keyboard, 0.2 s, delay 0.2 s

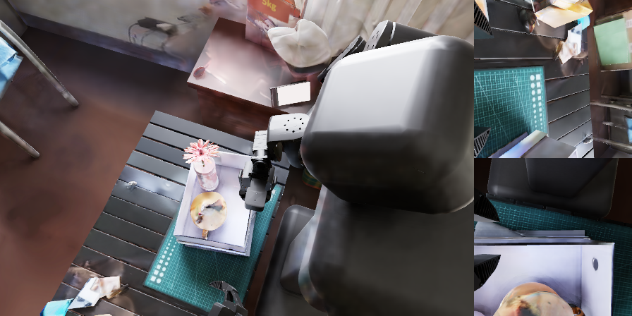R 51 983 295, -4 98 -22, -98 0 18, 38. L -102 995 13, -71 60 37, 47 1 88, 94. Camera 1102, 0 92 40, 100 0 0

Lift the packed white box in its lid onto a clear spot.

R> f21 s3 i2 x1
